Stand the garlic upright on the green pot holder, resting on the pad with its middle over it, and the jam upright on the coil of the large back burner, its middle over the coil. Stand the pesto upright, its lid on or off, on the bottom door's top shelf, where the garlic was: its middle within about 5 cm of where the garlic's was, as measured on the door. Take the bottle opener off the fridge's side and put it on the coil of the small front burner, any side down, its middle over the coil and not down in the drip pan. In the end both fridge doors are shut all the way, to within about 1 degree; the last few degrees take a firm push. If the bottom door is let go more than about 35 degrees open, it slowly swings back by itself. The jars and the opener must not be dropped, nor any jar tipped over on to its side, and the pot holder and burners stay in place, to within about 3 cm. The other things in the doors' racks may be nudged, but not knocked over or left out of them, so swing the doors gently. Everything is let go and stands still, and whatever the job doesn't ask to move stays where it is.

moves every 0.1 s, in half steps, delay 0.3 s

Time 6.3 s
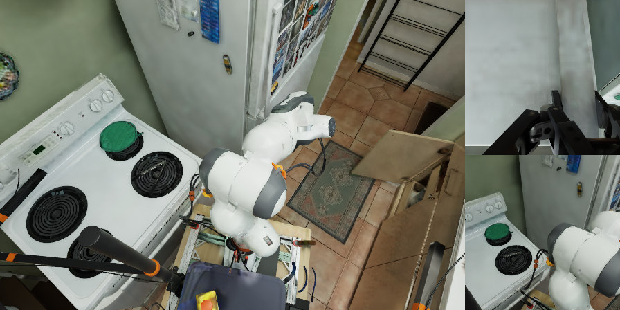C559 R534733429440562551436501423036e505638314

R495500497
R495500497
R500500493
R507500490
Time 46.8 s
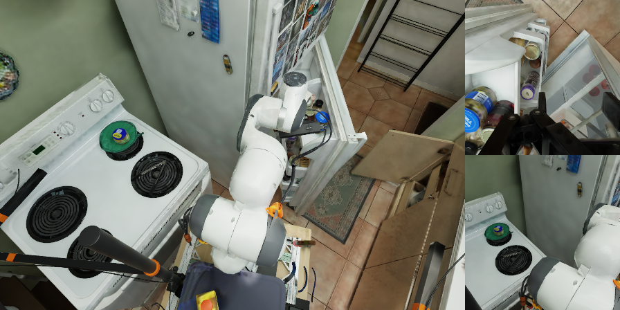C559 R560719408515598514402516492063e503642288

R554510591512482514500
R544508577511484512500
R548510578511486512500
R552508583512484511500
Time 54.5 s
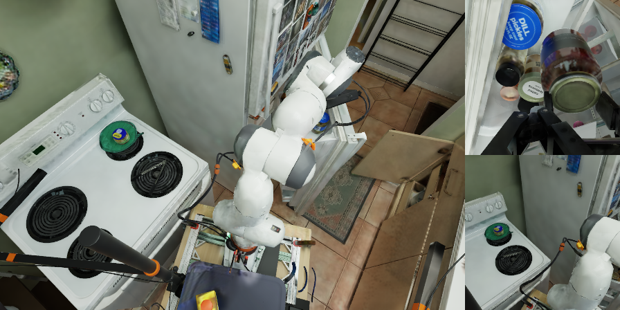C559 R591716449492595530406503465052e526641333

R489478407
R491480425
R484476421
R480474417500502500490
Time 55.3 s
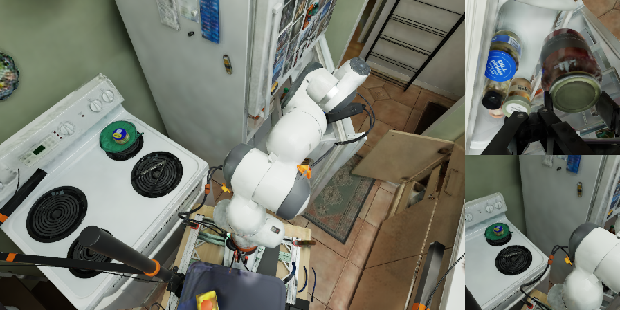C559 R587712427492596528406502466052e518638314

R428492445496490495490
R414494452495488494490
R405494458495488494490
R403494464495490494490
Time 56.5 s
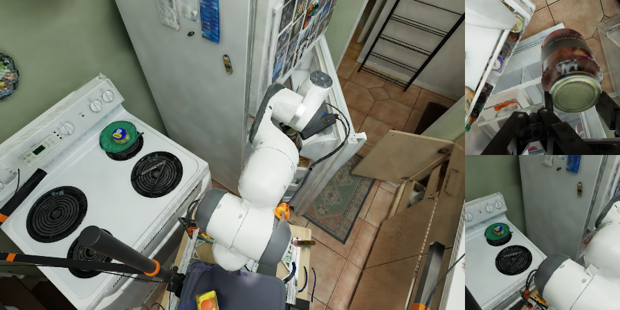C559 R557715408496598520413506450052e504642288

R438488481498496496490
R433486480499494494490
R430486478497494493490
R423488478497492493490
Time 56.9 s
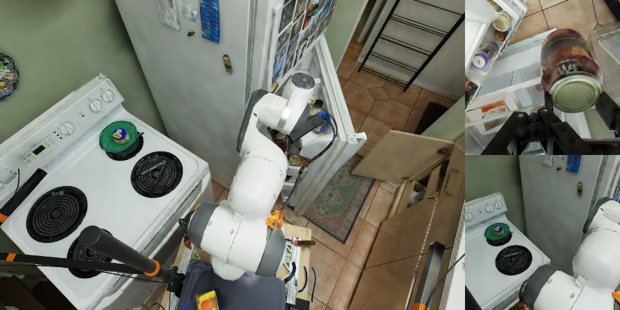C559 R546716404497599517417507445052e501644282

R435486481496494495490
R443484484498496496490
R450482487498498496490
R455482491500498497490
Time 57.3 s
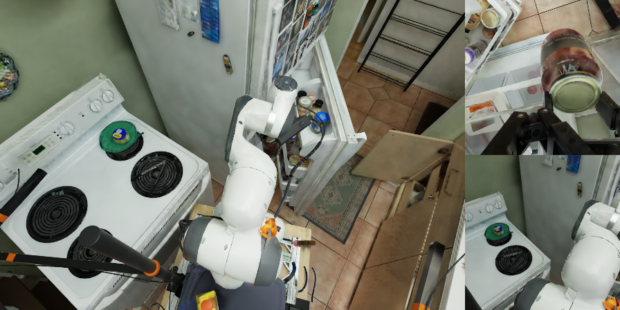C559 R536718400500599514420509440052e499647276

R459482493
R465480495500498500490
R471480497
R472478498500500500490
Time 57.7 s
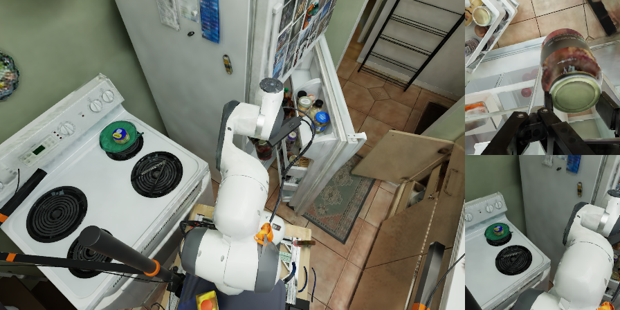C559 R528719398502599513423510437052e498649272

R473478501
R473478501
R473478501500500503490
R476478503
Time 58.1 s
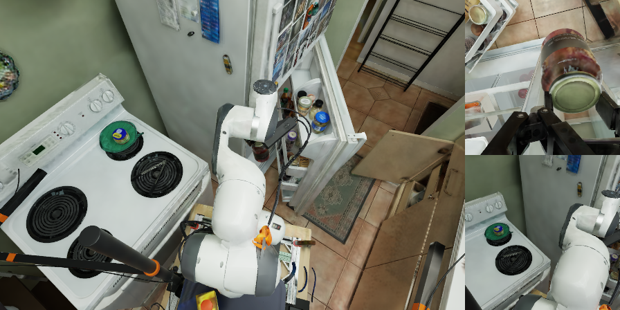C559 R525719396504599512424510436052e498650270

R481476503
R485476507
R487476508
R487476508
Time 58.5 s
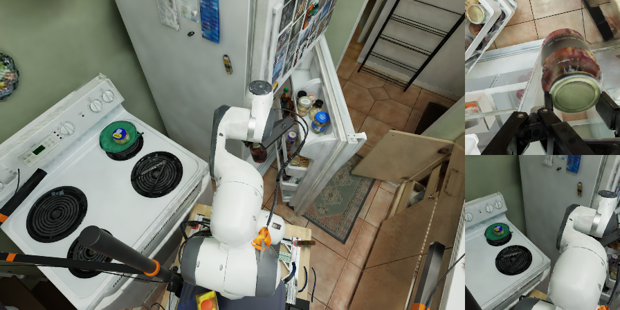C559 R523720395504599511425511434052e498651269

R487476508
R488476506
R491478506
R494484505
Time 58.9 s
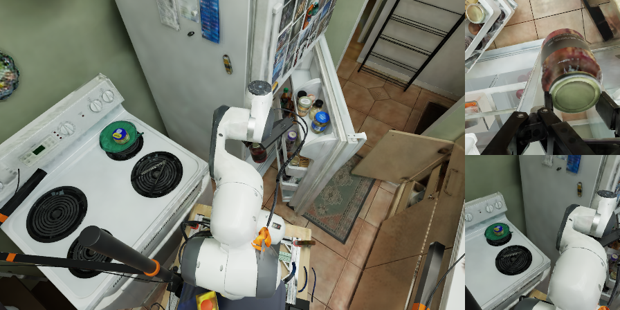C559 R522719395504599511425511435052e498651269

R497492505
hold
hold
R500504503
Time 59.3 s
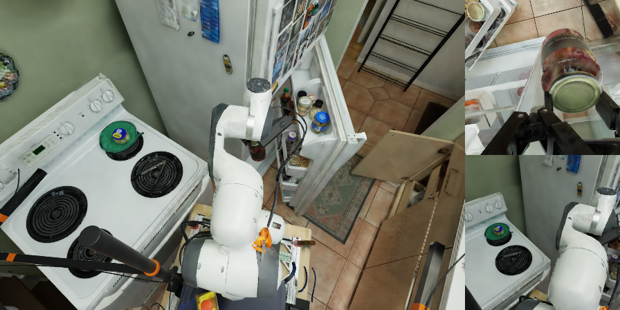C559 R521716396504599512424511435052e499651269

R500504503
R500504503
hold
hold
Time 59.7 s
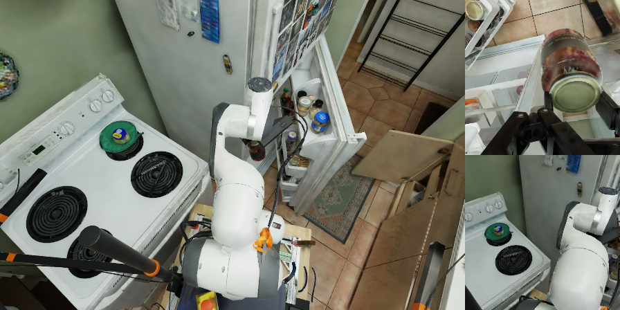C559 R521716396503599512424510436052e499651269

hold
hold
hold
hold
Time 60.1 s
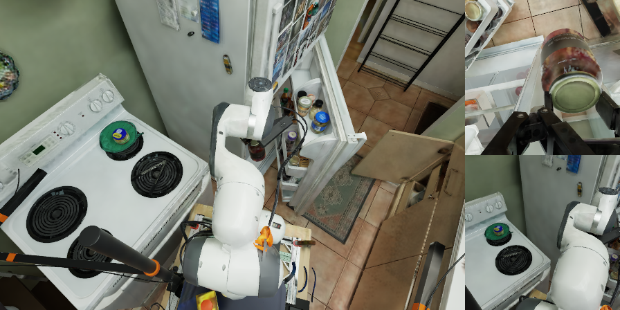C559 R521717396502599511424509436052e499651270

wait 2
R488500511501496498490e502496504
R452498534503488500490e513486519
R392498571506474499490e530470545
R312502605507458500490e538454578
R225512618508444503490e543442613
R277516588505458503490e529452598
R219526570504450508490e523452621
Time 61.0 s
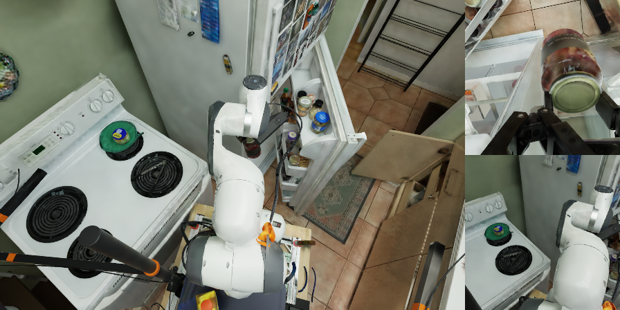C559 R513716401501599514429510430052e502649272

R156536531503440517490e508456639
R224528517502454514490e501468610
R156538462498446520490e484474628
R268528465497464515490e483484591
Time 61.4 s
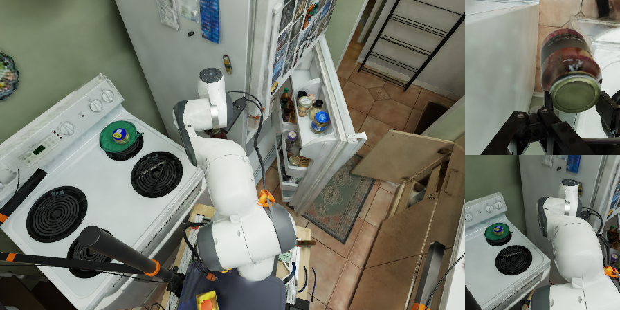C559 R473718412494598517451512414052e507643285

R199534407494454523490e467490606
R287524427495468518490e472494578
R217530356490458525490e453500592
R301522390492472519490e463502567
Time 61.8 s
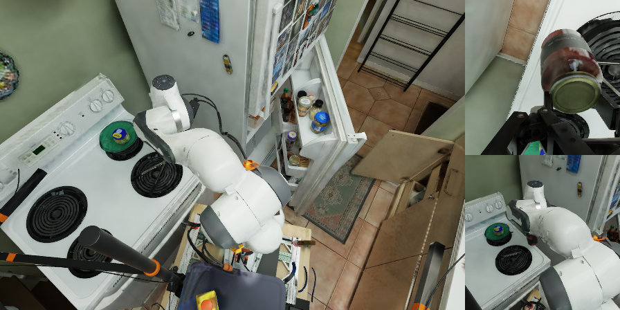C559 R427722407481597514475509403052e506639300

R251522322484464526490e445508576
R329516371487474518490e458508553
R301514313482468522490e444514559
R304512281478468524490e437518556
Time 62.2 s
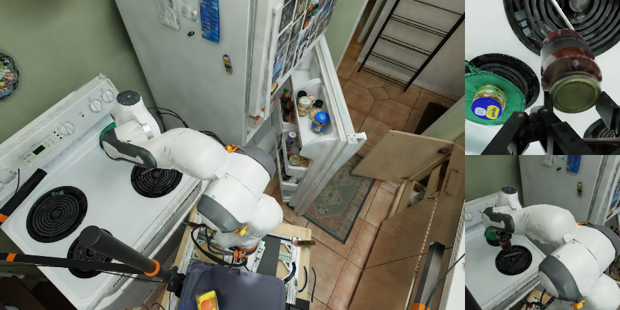C559 R391726388469595505495503400052e502638311

R351506330482478519490e449516542
R373504333481482516490e450516536
R415500387486488512490e463514525
R447498436490494510490e479508517
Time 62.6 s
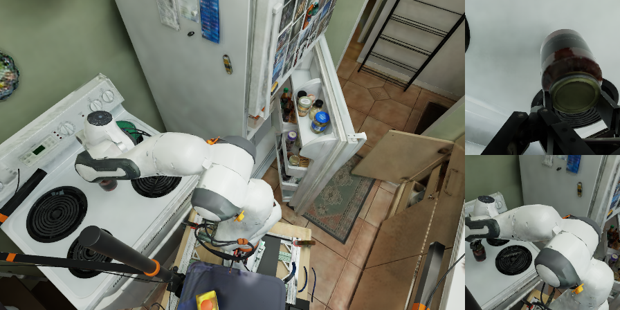C559 R363728359460591490513495401052e495640319

R471496472495500507490
R487496494
R493494500
R496494499
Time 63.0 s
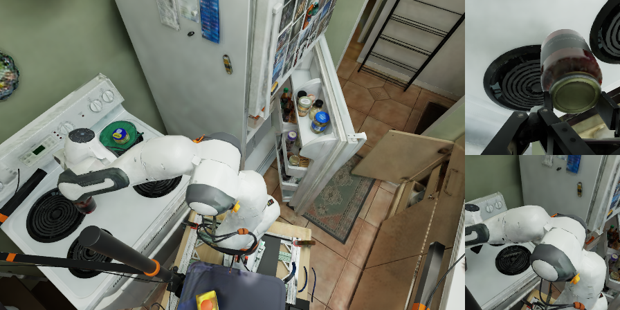C559 R350729341456588481521489403052e489642322

R497496498
R497496498
hold
hold
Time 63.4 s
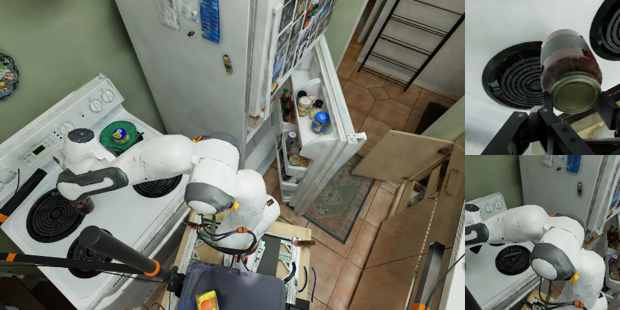C559 R349729341456587480521489403052e488642323

hold
R504502501
R504502501
R504502501
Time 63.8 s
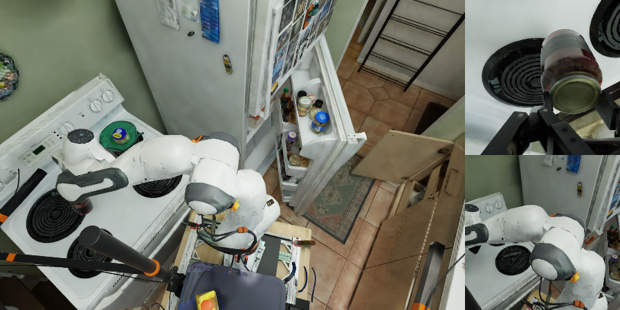C559 R348728340455587481521489403052e488642323

R504502501
R506502499
R479514492503514495490
R450524487504530491490
R450522487506526492490
R429526480504530491490
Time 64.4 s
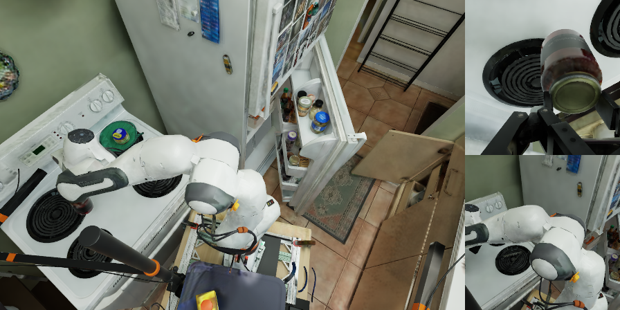C559 R348729341455587481519489403052e488642323

R415530485504536488490
R427522496505530489490
R419528494505534489490
R415534497506538485490
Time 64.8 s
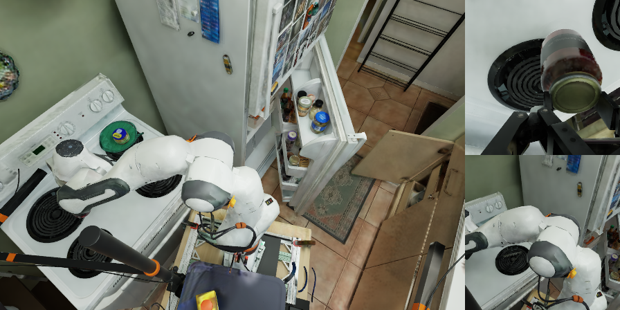C559 R343732337457590490504491400052e484644325

R432528504508530486490
R425532499509532484490
R420536500510538482490
R420536503511538481490
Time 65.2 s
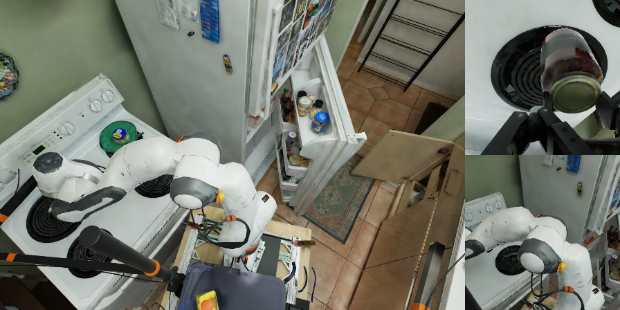C559 R333735334460591499485493401052e475649328

R420536500511536484490
R431536505510528485490
R442536510511522488490
R454538517510514490490
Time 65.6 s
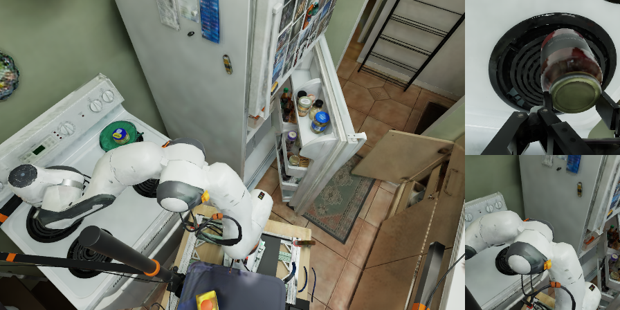C559 R324738332466594507468495405052e464655328

R463538521510508492490
R472536522510504492490
R479534520512502494490
R486526517512500494490
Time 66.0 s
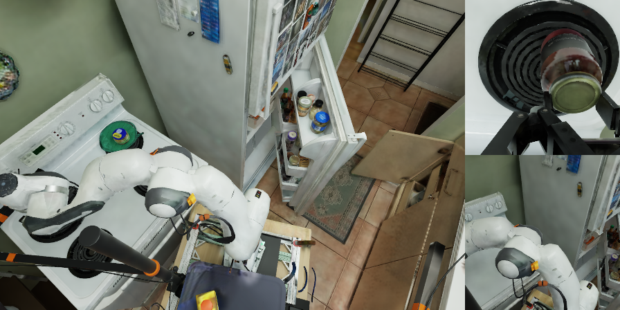C559 R317742330470595510458496409052e456663327

R492520514512500494490
R498520513512500494490
R500520514511500491490
R502520514511500491524
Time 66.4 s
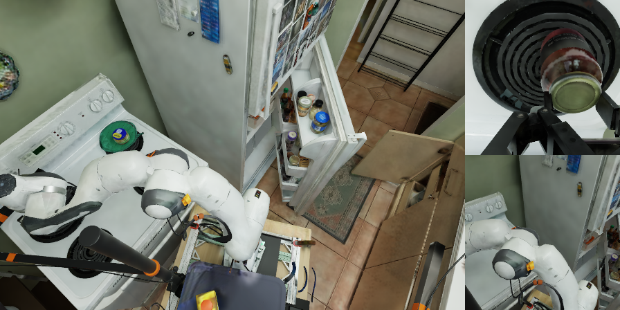C559 R313744331470595510457496410052e452666327

R502520514511500491524
R502518511509500494524
R504520508506500495517
R505522503503500495508
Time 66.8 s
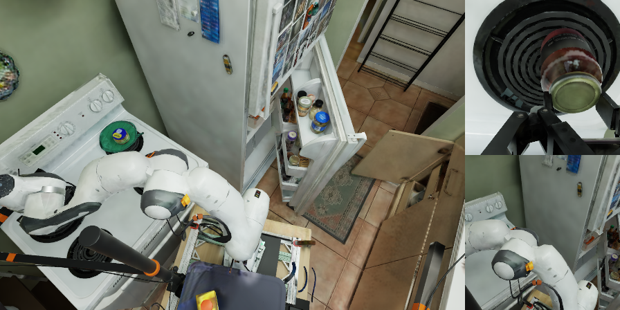C559 R313744331471595511457498410055e452667327

R503518502
R503512500
R503504500
hold
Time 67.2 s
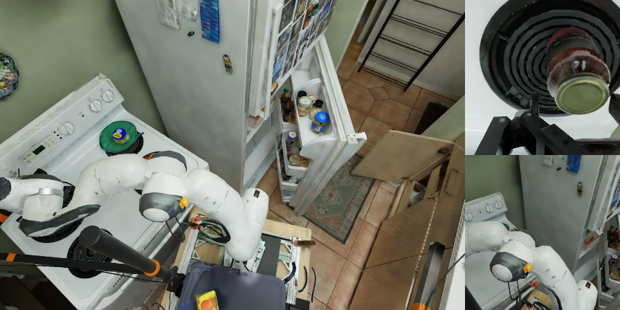C559 R313745333473595515457502410076e450668326

R503496500
R503496500
R503496500
R523462492501500506474
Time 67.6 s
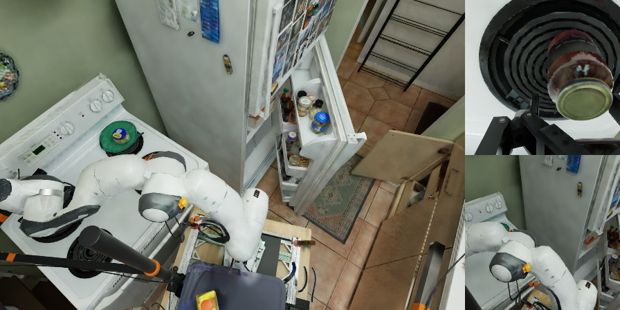C559 R313747333473595515457502410076e450669326

R544426482503500509474
R569424475508500520477
R587440473511498527487
R599466477512498528500
R591492488509500519500
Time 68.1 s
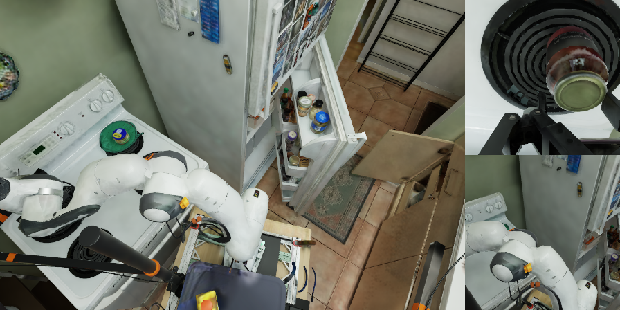C559 R313742332471594516456502410058e452666325

R586502496507500517500
R574502498507500517500
R564498499507498517500
R561498496505498513500
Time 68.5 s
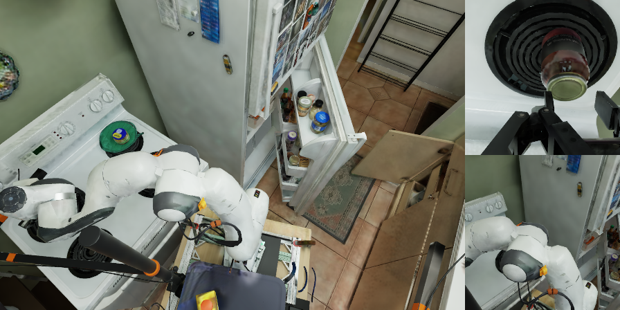C559 R321735328460589520457501410050e464655322

R555496495504498512500
R548494494504498512500
R543494494504498512500
R541494494502498511500
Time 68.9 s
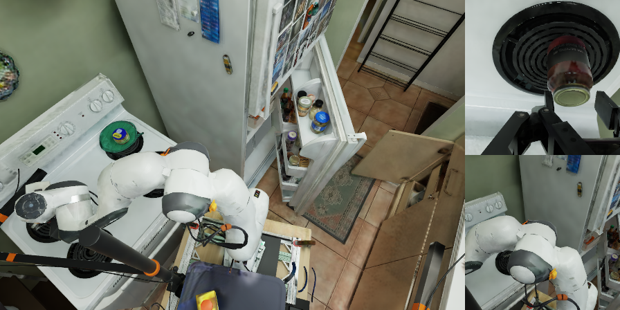C559 R327735327454585524456501410050e471650321

R539496493503498509500
R532496493501498508500
R526498494
R521498495
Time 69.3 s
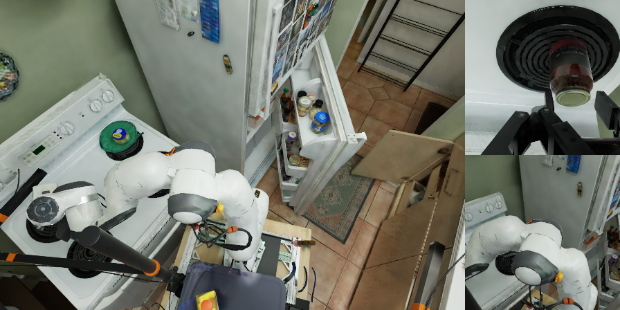C559 R331734327450583525456501410050e475647320

R518498495
R516500494
R515500493
R513500495
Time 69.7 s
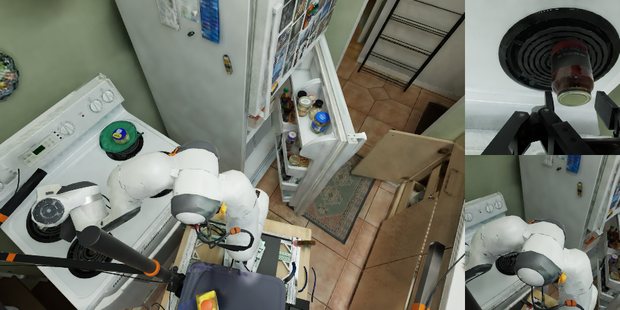C559 R332734327448582526456501410050e477646319

R509498497
R506498499
hold
hold
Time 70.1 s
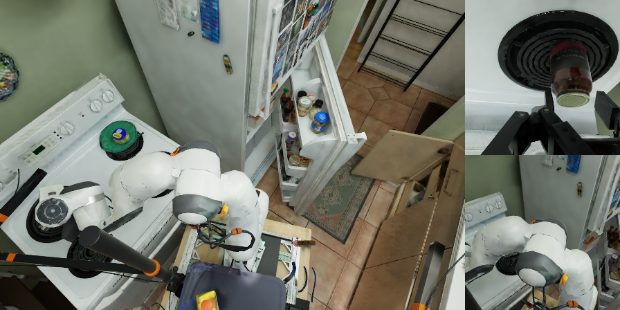C559 R334734326447581525457500410050e478646319

hold
hold
hold
hold
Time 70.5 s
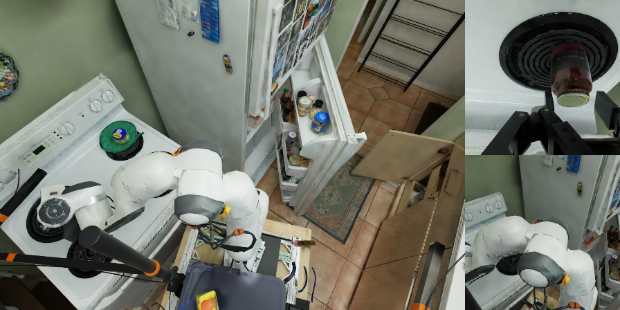C559 R335733326447581525457500410050e479645318

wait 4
R503492527503506500500e503498502
R525466600509520497500e523490506
R568426706521544495500e553480508
R566428688518540495500e553480505
R621388760528558495500e580472497
R601416680521542495500e563478493
R677378753527566492500e589472481
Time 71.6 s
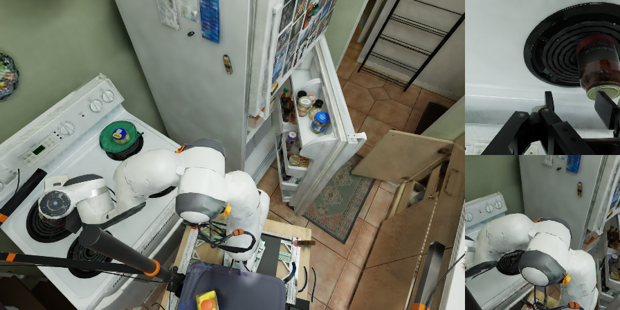C559 R338730342451580534448504415050e482644319

R644410678519550494500e570480480
R737366748530574492500e594476463
R687404669522556493500e572484467
R788360713530580492500e591484444
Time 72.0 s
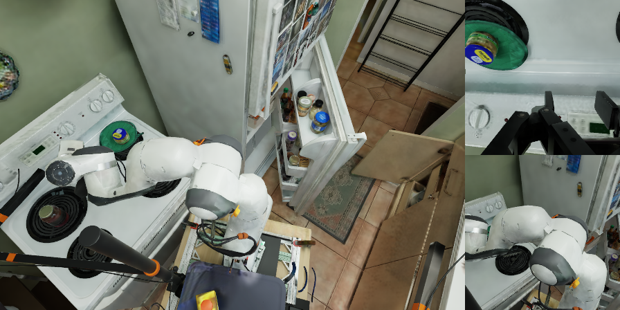C559 R354715377464575555427514433050e491641319

R718400635522560493500e567490449
R816358655530584492500e579492426
R733400592522560493500e555496438
R819366591530580492500e561502416
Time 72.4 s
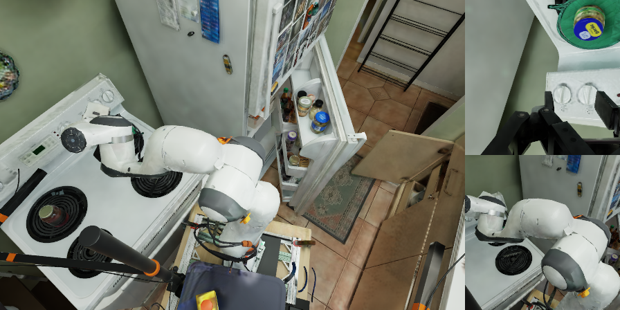C559 R385696411488567573410523464050e502638316

R729410545522558493500e541502434
R796384534527576492500e542508415
R708422506519552494500e527508436
R748406490522564493500e525512425
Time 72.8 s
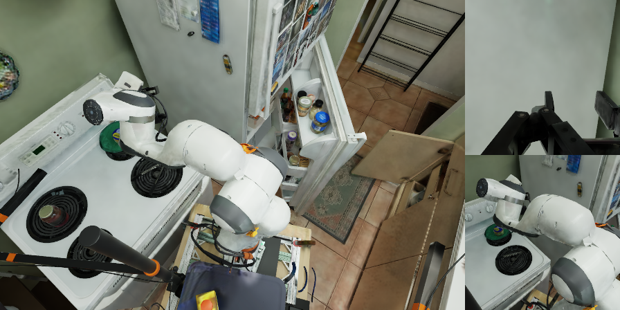C559 R426677432518557580404527503050e510638308

R742410471522562493500e519514423
R708424464516554494500e513514433
R631456467511534495500e507510451
R560486474503518495500
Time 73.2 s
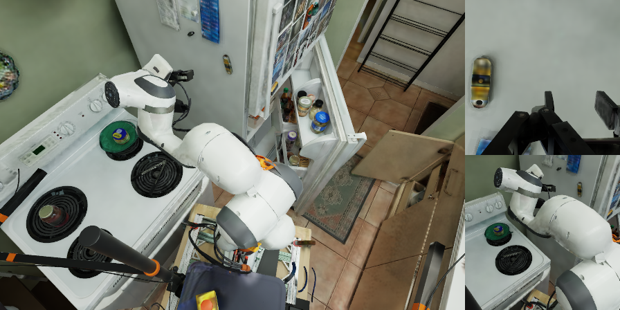C559 R463661437545547576411526537050e515639299

R521504480501508496500
R506510487499504494500
R504508488499504494500
R504506488498504496500
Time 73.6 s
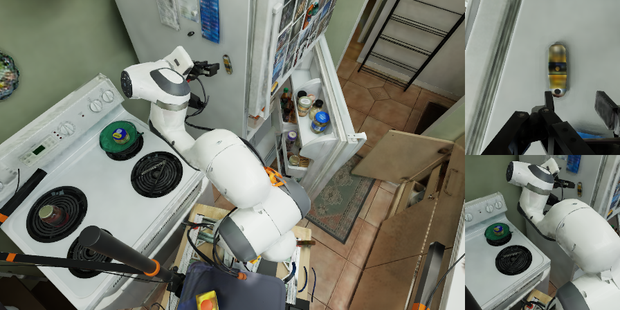C559 R483652434558542570419523554050e517640293

R502504490
R501502491
R501500496
hold
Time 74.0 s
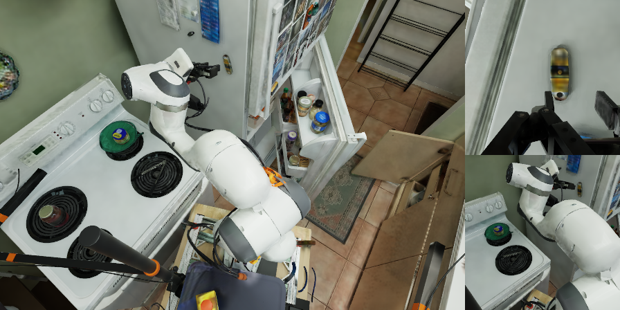C559 R484653433559541569420524555050e517640292

hold
hold
hold
hold
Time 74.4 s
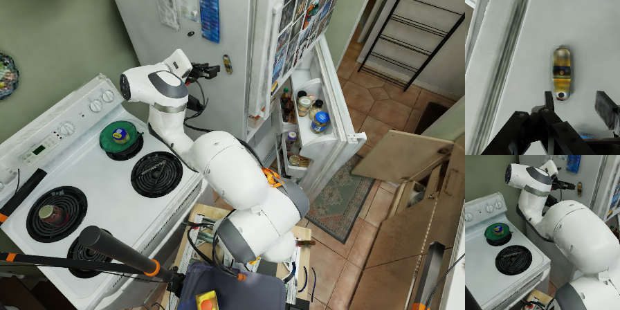C559 R484653432561540569421525555050e517640292

hold
R519516518500498503494
R537530538501498506494
R543534547503498507500
R547536552504498508500
R543532554505496506500
R533524547507496505500
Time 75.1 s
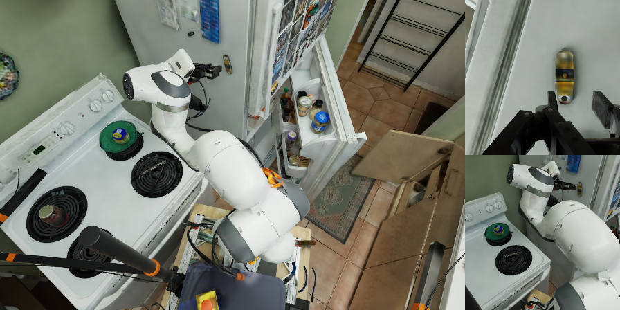C559 R487655434561541568421525556044e517640292

R523518543506496502500
R515514538507496500500
R511512537506496499500
R509512536506494499500
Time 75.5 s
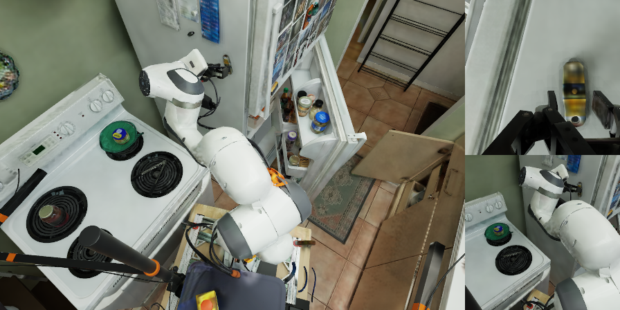C559 R494660440560543567421522557044e517640293

R510512538504494501500
R506508533504496501500
R502504528
R497502522
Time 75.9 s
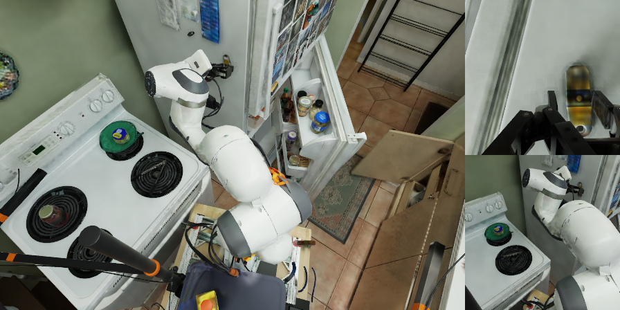C559 R496662442560543568420521557044e517640293

R495500521504496498500
R495498521504496498500
R496500519
R498502513502498501460
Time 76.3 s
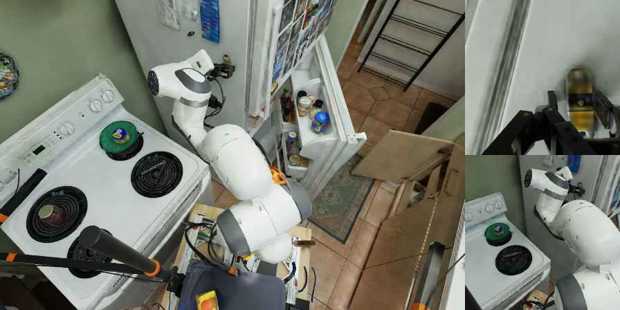C559 R497663443560543568420521557044e517640294

R497500508502498501460
R498498506500498500460
R503500507500500500468
R505500506500500500475
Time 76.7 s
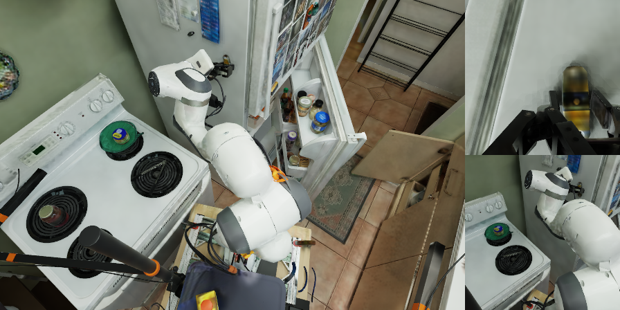C559 R496663445559541569420521556036e517639295

R505500506500500500475
R505500506500500500475
R505500506
R505500506
R505500506
R505500506
R501500498
R497500493
R492500487
R488500479
R476500464
R470500452
R464500443
R467498438
R476498440
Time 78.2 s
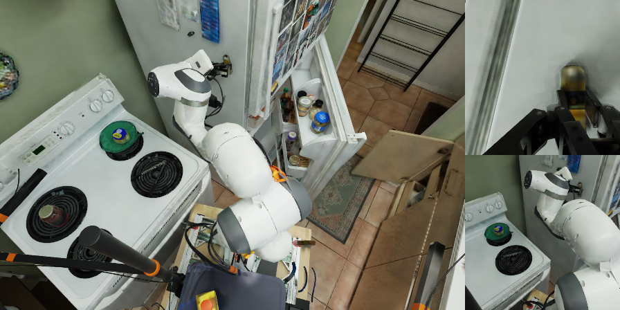C559 R495663445558541570419520555025e517639294

R484500443
R489502446
R489504449496504502490
R489506449496504502490
